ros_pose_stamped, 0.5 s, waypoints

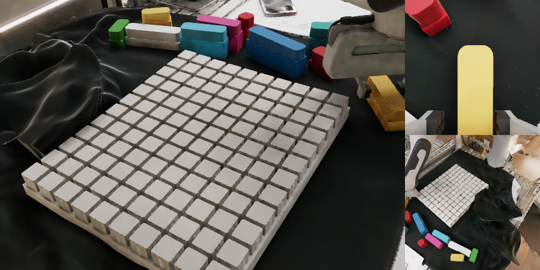R 675 -265 39, -2 0 -100, 58 -82 -1, 47. Camera 73 -330 425, 62 44 -65, 53 -84 -6
pose: {position: {x: 0.6755, y: -0.2648, z: 0.0393}, orientation: {x: -0.953, y: -0.303, z: 0.009, w: 0.005}}
gripper: {position: 0.0465}

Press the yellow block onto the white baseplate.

pose: {position: {x: 0.6818, y: -0.2674, z: 0.0355}, orientation: {x: -0.953, y: -0.304, z: -0.002, w: -0.002}}
